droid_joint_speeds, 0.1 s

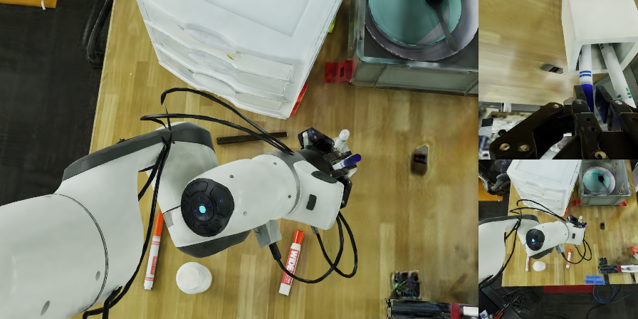R joints -8 46 -2 -104 17 196 -3, 775 -183 135, 67 -21 -71, 39 92 9, 13. Camera 513 -197 955, 17 17 -97, 71 -70 0

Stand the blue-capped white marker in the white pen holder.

[-0.01, 0.05, 0.01, 0.04, 0.00, 0.01, 0.00, 1.00]
